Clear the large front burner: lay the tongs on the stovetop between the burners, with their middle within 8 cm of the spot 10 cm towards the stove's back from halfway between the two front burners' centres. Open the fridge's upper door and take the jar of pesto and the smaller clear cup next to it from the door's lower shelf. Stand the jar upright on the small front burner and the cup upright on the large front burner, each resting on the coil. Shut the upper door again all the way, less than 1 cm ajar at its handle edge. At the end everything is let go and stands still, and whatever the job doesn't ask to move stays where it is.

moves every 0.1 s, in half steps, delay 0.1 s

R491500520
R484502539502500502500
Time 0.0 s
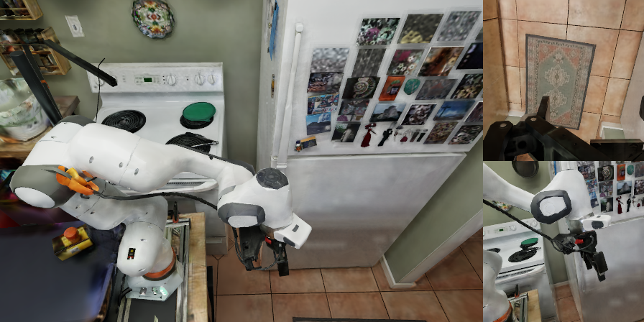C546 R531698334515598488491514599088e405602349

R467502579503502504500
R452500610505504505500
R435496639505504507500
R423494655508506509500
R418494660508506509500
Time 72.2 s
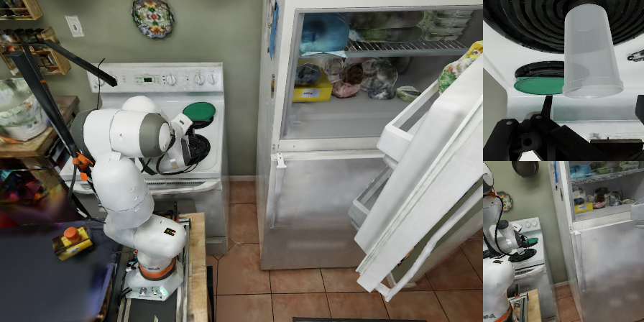C546 R428700495494560580400500492082e430601365

R519454444496524499500
R520468454494532499500
R540474452488544500490
R558476447484550499490
R594470433478556500487
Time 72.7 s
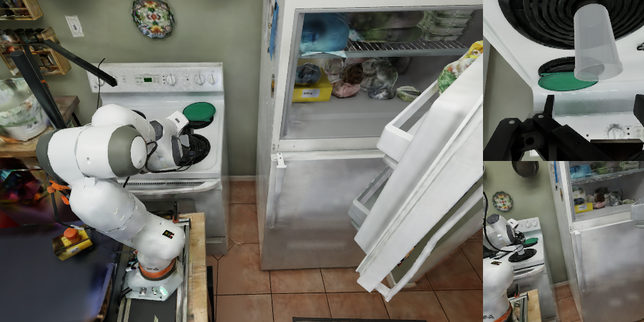C546 R432694487506563577400499509075e421599349

R618462421474560502495
R636456405469560507490
R642450396468556512495
R642446392467550518490
R639444391467546520495
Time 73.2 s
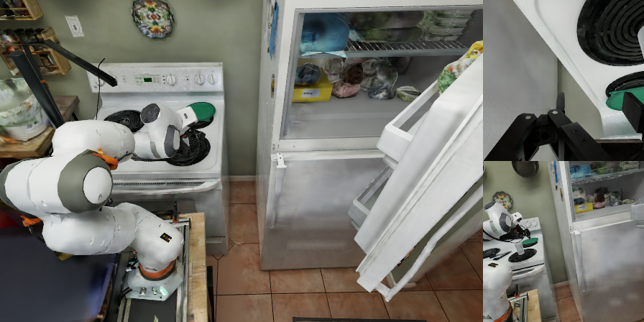C546 R458688468529579554412501547060e409604330

R631446388469538522491
R626448387469532522495
R622448383472528523493e480506501
R619446380472526525500e481500518
R613444377474522525493
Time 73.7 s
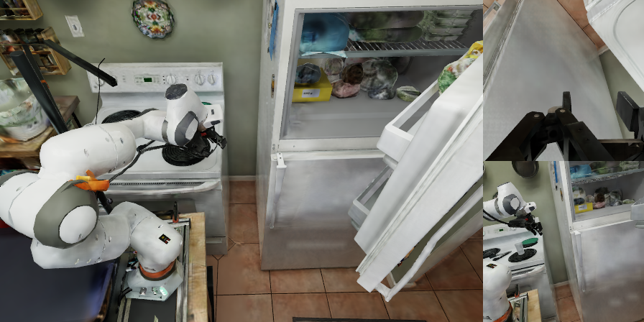C546 R483680444527592530426500567047e406607322

R610442375476520524500
R604442374480518524493
R603442370481518521500
R602442364481516518493
R604444360480514516500
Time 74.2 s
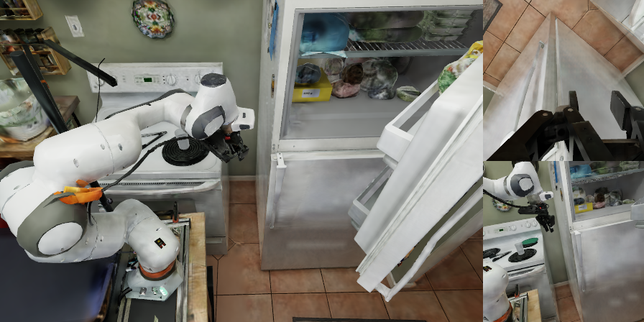C546 R500671420517597517436498577038e404607323

R603444358482512515494e521478549
R603446358484510515500e528474554
R603446354486510513493
R602446352486510511500
R600446351487508508494
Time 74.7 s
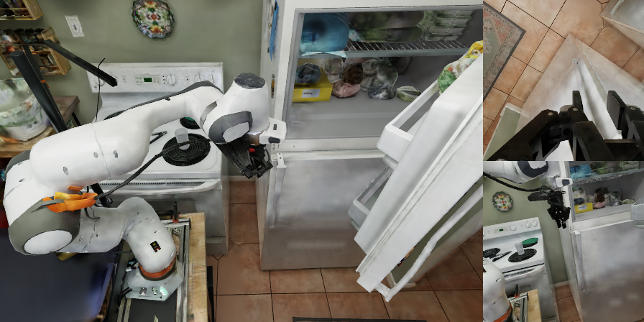C546 R517660388509599509444497583028e405606326

R598444349489506506500
R597446347492506501493
R595446344494504499500
R594446342495504497494e552478540
R594448340497502494500e556478541
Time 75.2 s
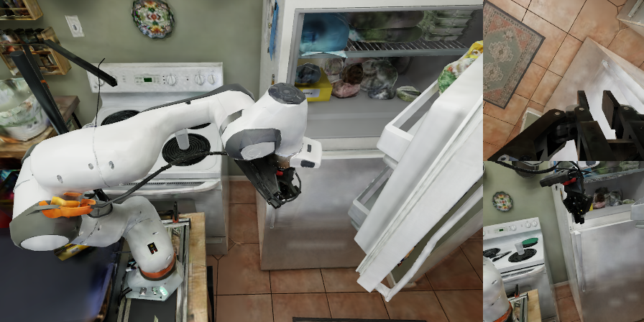C546 R530653361509599508448497586022e409604328

R596448337498502490493
R598452339500500488500
R603454342503498483494
R609454345508498476500
R618456348513496469493
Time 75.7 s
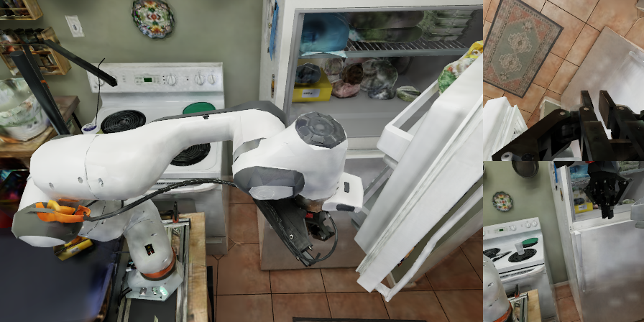C546 R545644326518598513450498586010e416602329

R624458347514496465500
R629462352516494461494
R634464357517494456500
R629468376515494457494
R623472391511494458500e647494564
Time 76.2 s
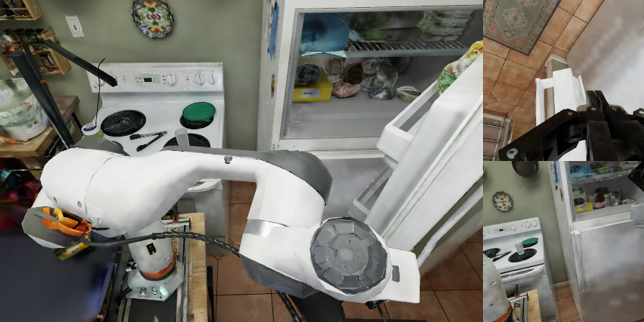C546 R561640298540586532447493584004e427601329

R606474419502496465500e646498578
R593478437493498473500
R569488464488498488500
R549498479486498498500e592508553
R534500488486496502499
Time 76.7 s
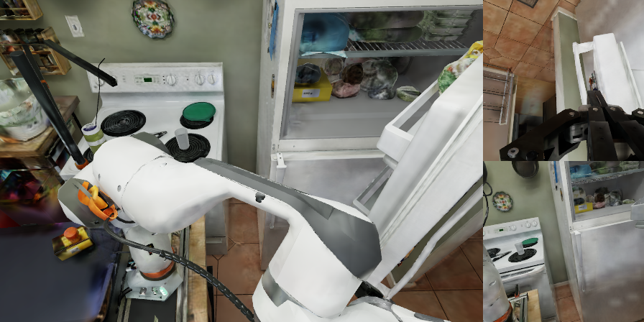C546 R572637287554574539446496584001e442601336

R525494494488496500499
R522490498490496500499
R519488503490496500499
R515490504492498499499
R513496502
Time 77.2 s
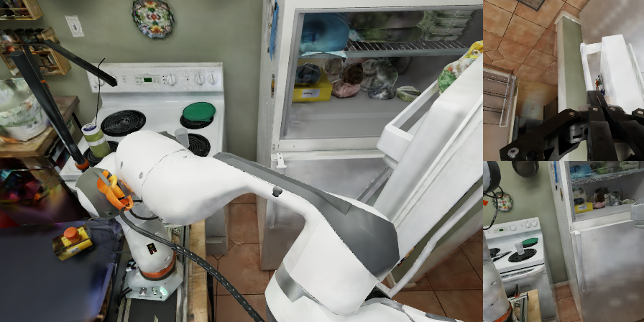C546 R575637287554576536444499583001e448602339

R506500501
R502502498
hold
hold
hold
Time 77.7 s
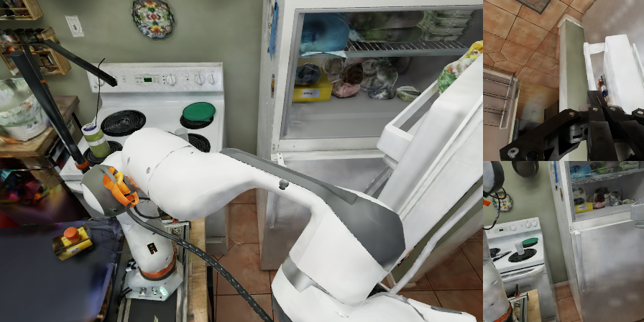C546 R576637286553577535444501583001e450602340

hold
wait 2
R515500504504496497499
R532500507505494495499
R555504503505488495499
R577512497502486498499
